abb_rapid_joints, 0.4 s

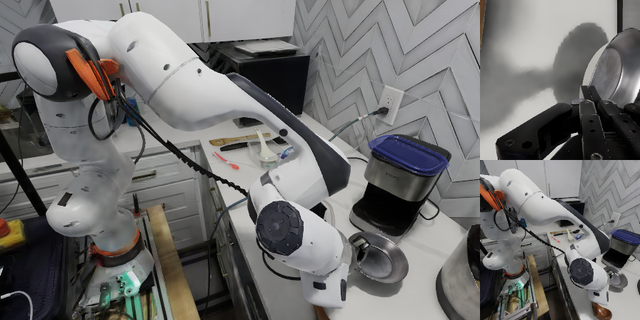R joints -30 5 -14 -130 71 149 -12, 485 -391 68, 67 0 -74, 74 -2 67, 2. Camera 119 -564 582, 36 74 -57, 90 -44 -2
MoveAbsJ [-30.3,5.0,-13.7,-129.8,70.8,148.5,-11.7], vmax, fine, tool0;
g_MoveTo 2.4;

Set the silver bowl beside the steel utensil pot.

MoveAbsJ [-29.1,8.7,-12.3,-128.8,78.8,155.3,-13.3], vmax, fine, tool0;
g_MoveTo 0.3;
